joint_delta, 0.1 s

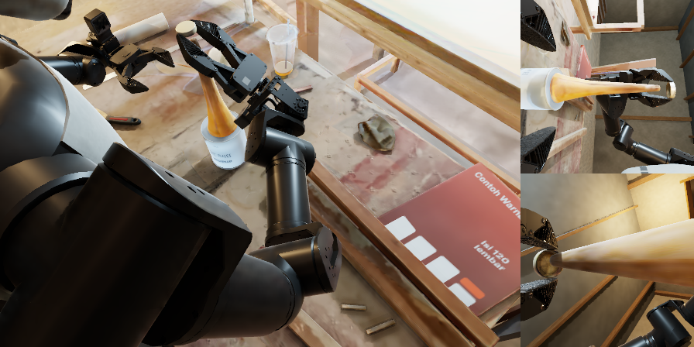R joints -23 -11 42 -79 126 19 -68, 373 123 395, -13 79 60, -98 -17 1, 38. L joints -28 52 -49 -47 73 -36 -103, 376 295 205, 0 -100 0, -100 0 0, 92. Camera 22 -374 769, 37 41 -83, 59 -80 -13

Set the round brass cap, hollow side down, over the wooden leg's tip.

R499500499504499501499462 L500500500500500500500501
